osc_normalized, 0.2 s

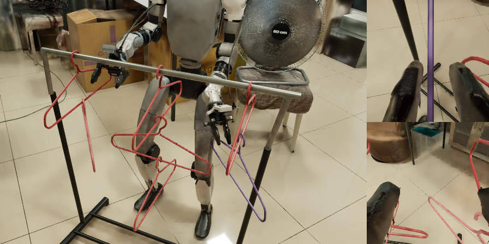R 375 -153 823, 93 17 -33, 17 -98 -1, 79. L 288 250 669, 57 54 -62, 69 -73 1, 27. Camera 1146 467 1317, -77 -33 -55, -42 91 5

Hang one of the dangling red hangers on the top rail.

[0.000, 0.000, 0.000, 0.000, 0.000, 0.000, -1.00, 0.023, 0.030, -0.034, 0.001, 0.004, -0.003, 0.61]
